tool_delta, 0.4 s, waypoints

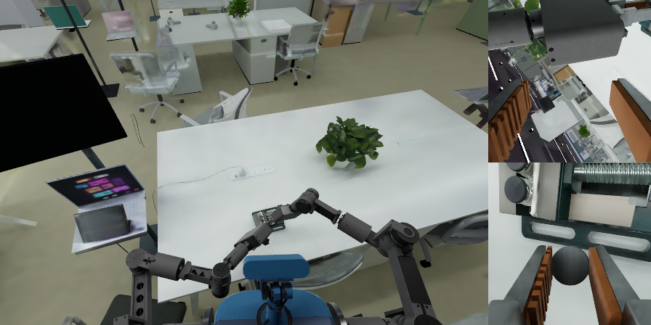R 162 1040 532, -39 92 8, 87 34 34, 18. L 92 865 429, 58 35 74, -56 83 4, 43. Camera 1137, 0 75 67, 100 0 0

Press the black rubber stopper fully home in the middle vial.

R547486528480523480495 L500500500500500500499
